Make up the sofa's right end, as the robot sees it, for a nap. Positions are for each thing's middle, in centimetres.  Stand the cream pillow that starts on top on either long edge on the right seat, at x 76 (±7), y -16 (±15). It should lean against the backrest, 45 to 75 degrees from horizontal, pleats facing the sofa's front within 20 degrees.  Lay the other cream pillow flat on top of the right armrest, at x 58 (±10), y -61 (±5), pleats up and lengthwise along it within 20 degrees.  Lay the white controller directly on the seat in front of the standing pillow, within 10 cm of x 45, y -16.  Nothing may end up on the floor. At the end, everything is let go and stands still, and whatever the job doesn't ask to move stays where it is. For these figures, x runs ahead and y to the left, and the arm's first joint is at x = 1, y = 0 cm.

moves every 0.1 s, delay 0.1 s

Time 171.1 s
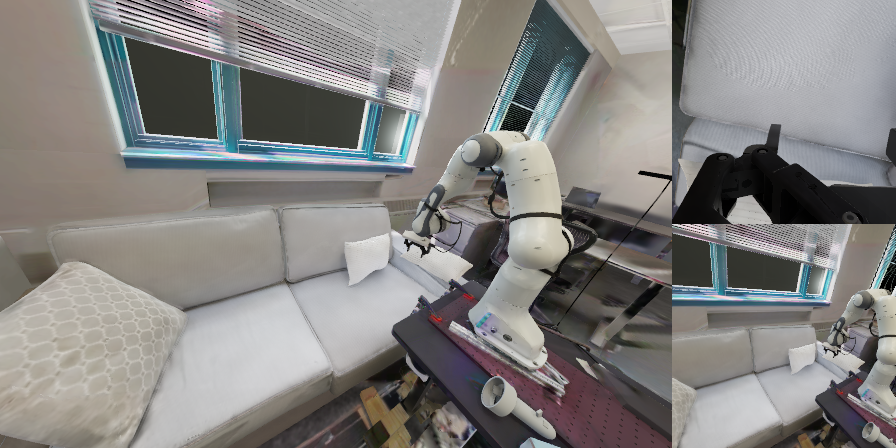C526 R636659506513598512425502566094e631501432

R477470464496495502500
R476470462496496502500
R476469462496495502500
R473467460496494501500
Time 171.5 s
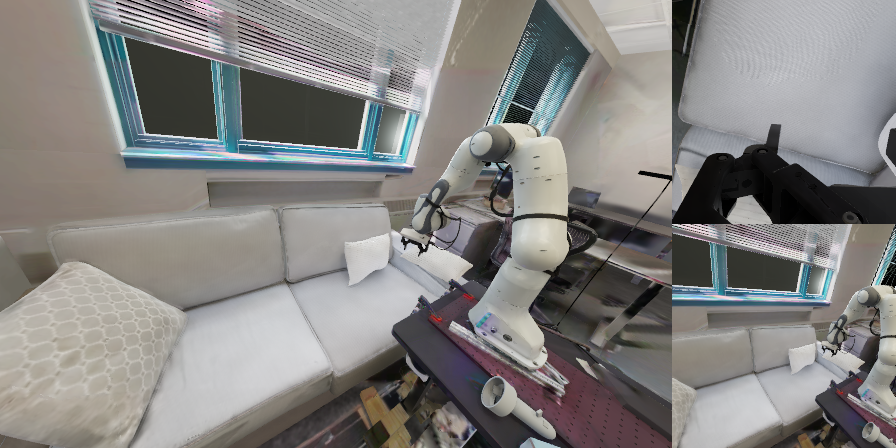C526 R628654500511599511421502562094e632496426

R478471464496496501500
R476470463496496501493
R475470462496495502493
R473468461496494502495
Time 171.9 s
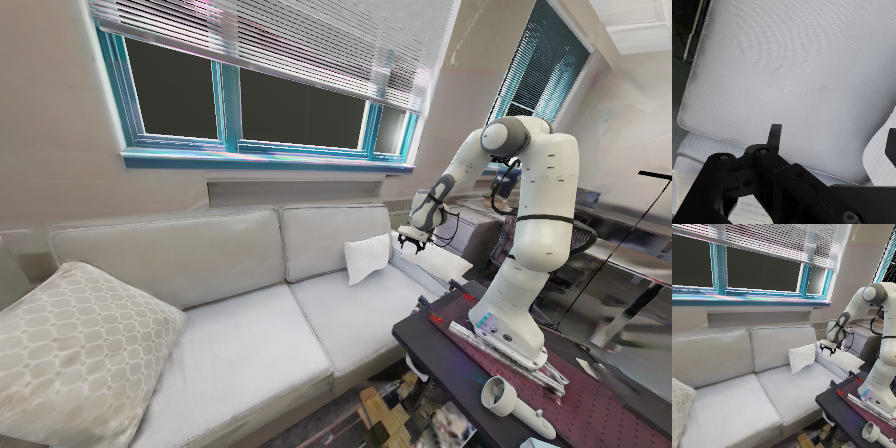C526 R619647492510599509418503557089e633491418

R479472466497495502500
R477471464497495502500
R476471463497495502500
R472469460496494502500
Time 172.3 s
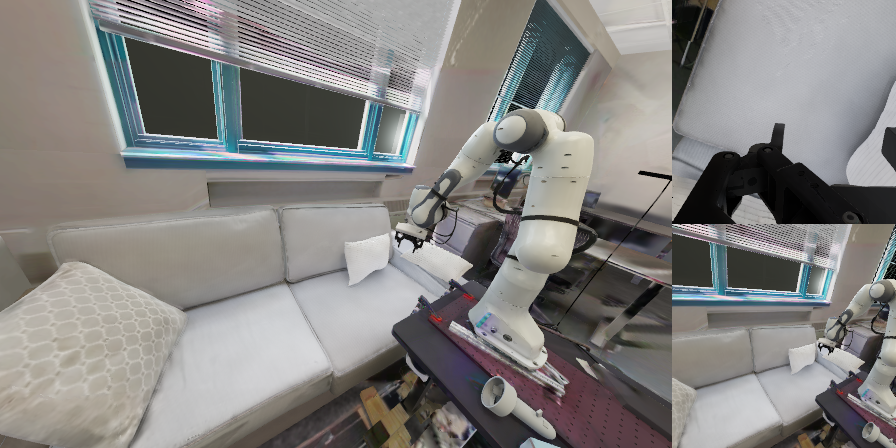C526 R611641485508599508415502552087e636487412

R477473464497495501500
R476472463497495501500
R476472462497494501500
R474470459497494502500
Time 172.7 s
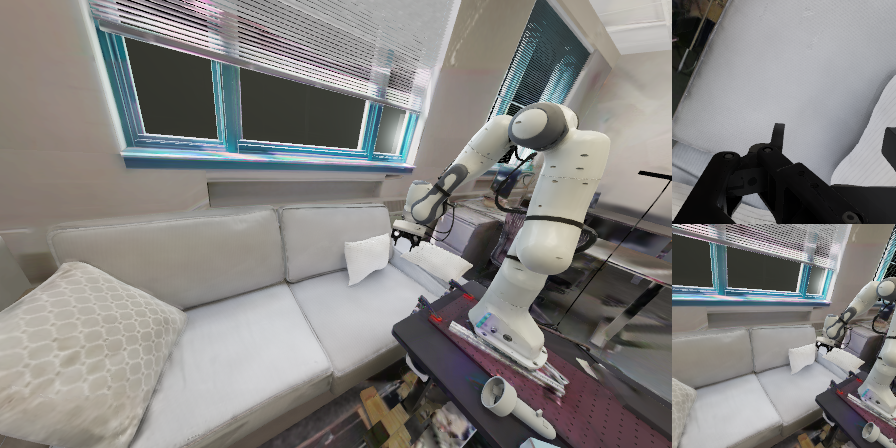C526 R603636479506600507412502548087e638484407

R480474465497495502500
R481473463497495501494
R481473460497494501494
R477472456497493501494
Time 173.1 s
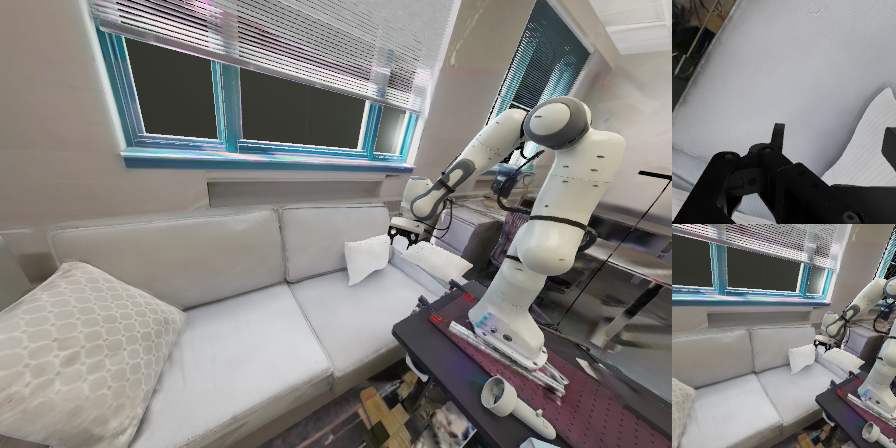C526 R595630471505600505409502542084e642481401

R482476461497494501500
R484476458497494501500
R485477456497494501500
R483476451497493501500
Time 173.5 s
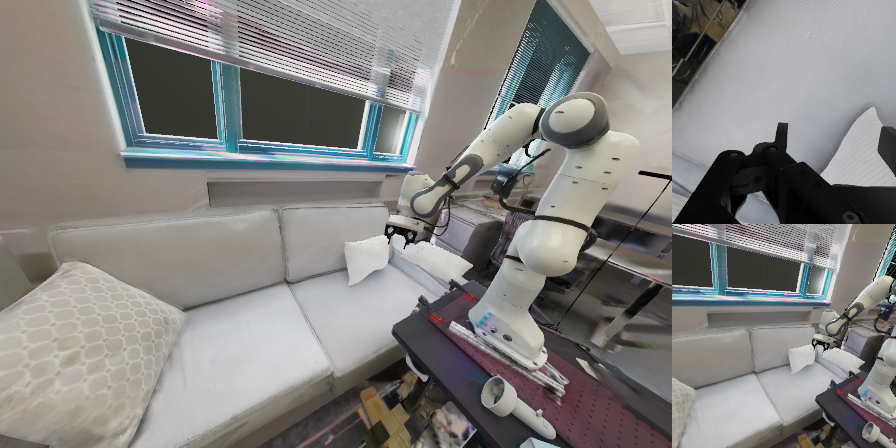C526 R587625462504600504406502535080e645479396

R487479457497495501500
R488479454497494501500
R490479452497494501500
R489479447497493501500
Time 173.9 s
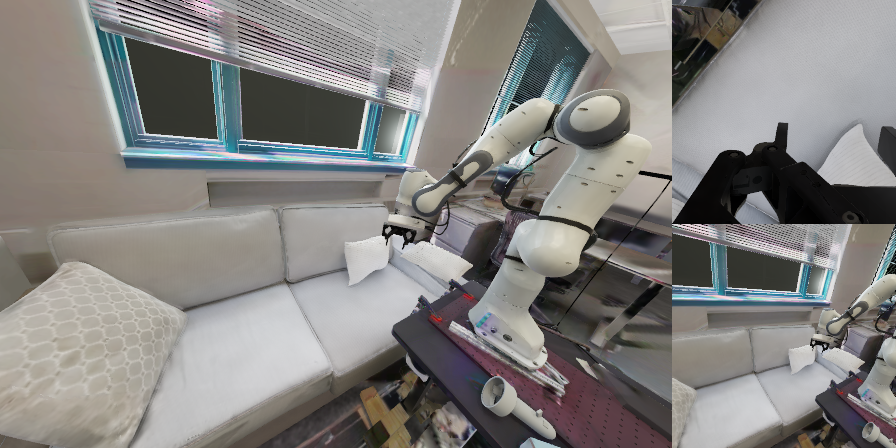C526 R581621453503600503404502528080e649478392

R492481454498495501500
R494482452498494500495
R496483450498494500495
R496483446497492500500
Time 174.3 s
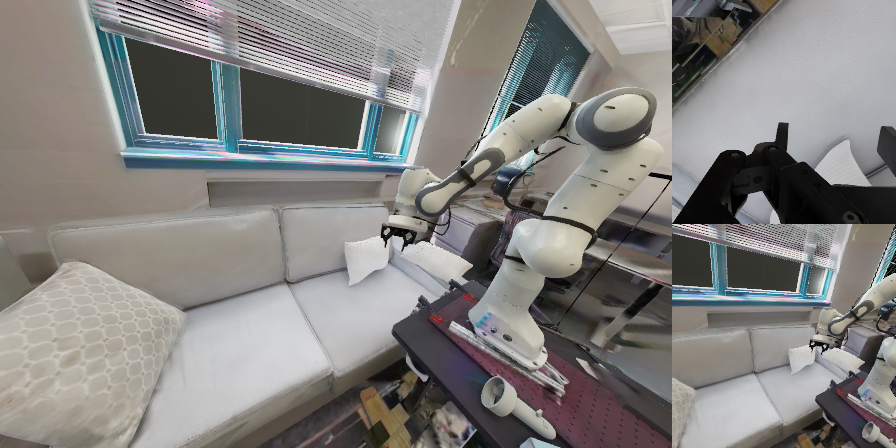C526 R577617442503600503402503521078e653477387

R498485454497494500500
R500485452498494500500
R502486451498494499500
R502486445498493499500
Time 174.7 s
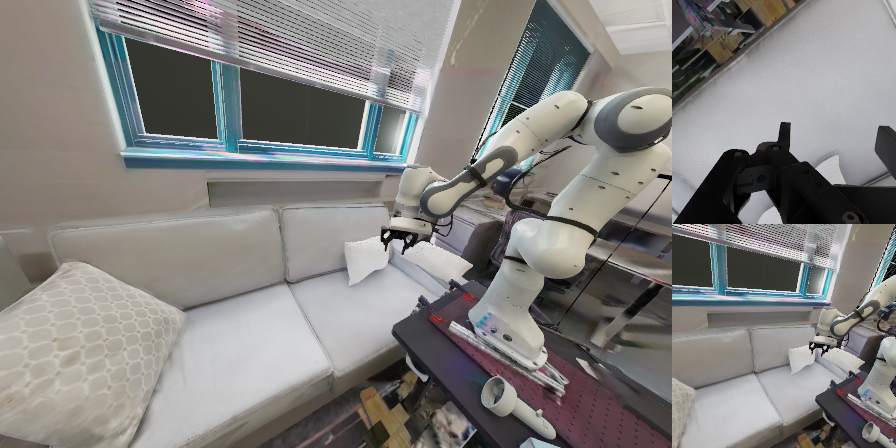C526 R574614432503600502401503514076e656477384

R503488453498494499500
R504488452499494500500
R506489451499493499500
R506489446499492499500
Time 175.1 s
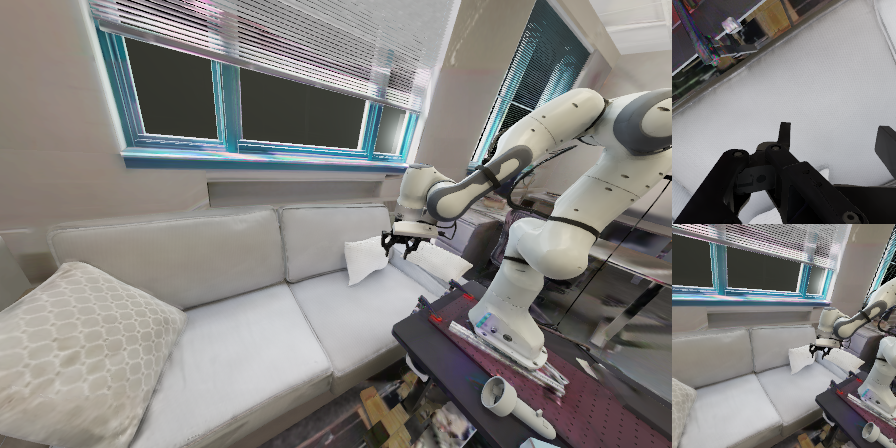C526 R571612419504600502400504506076e660477381

R507490455499494499500
R507490454499494499500
R508490454499494499500
R507490449499493499500
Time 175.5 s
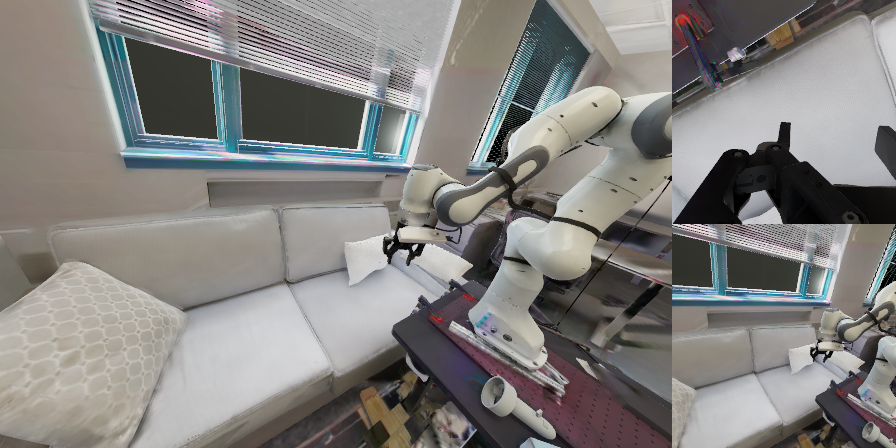C526 R570611406505600502400505497076e663477379

R507491457499494499500
R508490456499494499495
R509490455499493499495
R508490450499492499500
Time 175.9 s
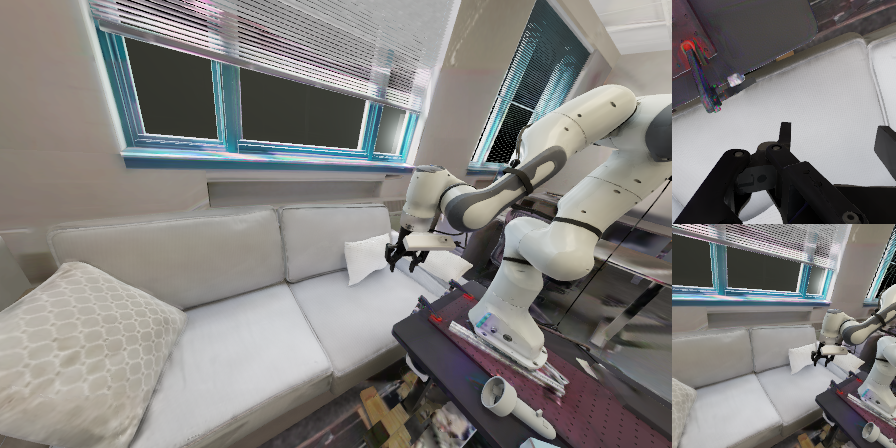C526 R569609393506600502401506490073e665477378

R509491458499494499500
R511491458499494498500
R512491457499493498500
R513491452499492498500
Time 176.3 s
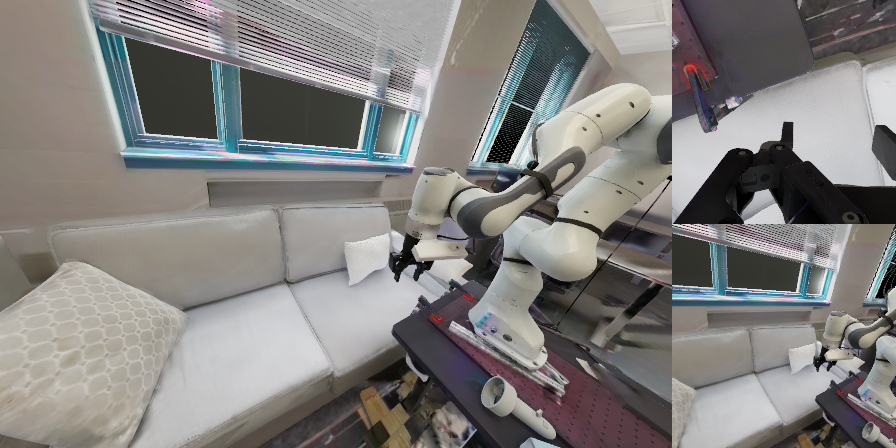C526 R569608381506600502402507481071e667478377

R511491460500494499500
R514491459500493499500
R517492458500493499500
R520492454499491498500
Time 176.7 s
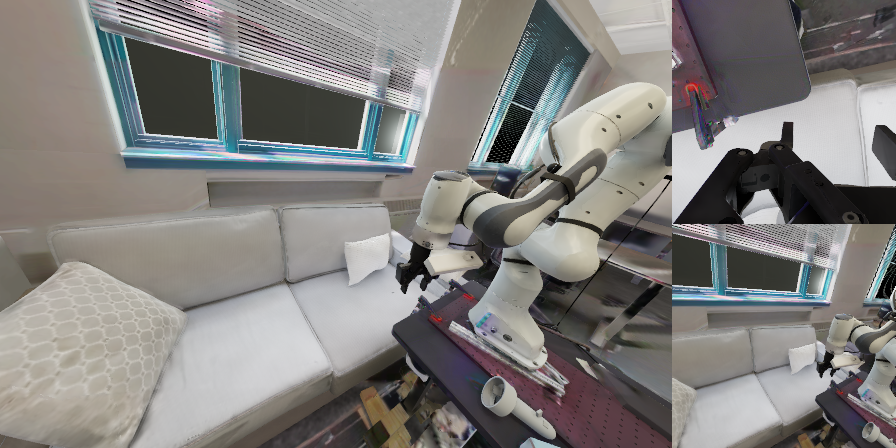C526 R571608371507600503404507474071e668478376

R519493462499493499500
R523494463500493499500
R527495464500493499500
R532497460500492499500
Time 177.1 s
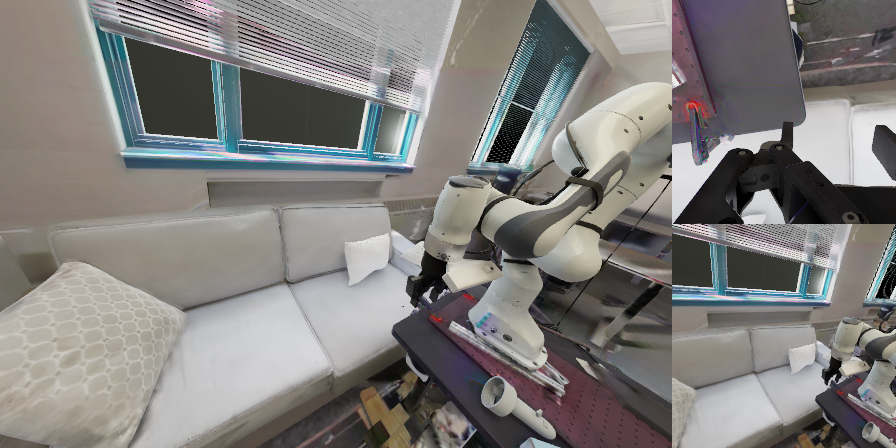C526 R574607357507600503407508465071e670478376

R530497469500494499500
R534499471500493500495
R538500473500493500495
R542501471500492500500
